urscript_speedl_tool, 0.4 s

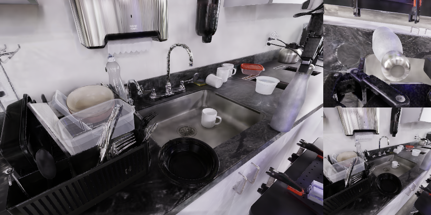R 473 162 505, 1 100 -2, -77 0 -63, 89. Camera 405, -1 50 87, 100 3 0

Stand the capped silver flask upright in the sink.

speedl(in_tool([0.001, 0.000, 0.009, 0.01, -0.01, 0.00]), a=5)
rq_move(0)
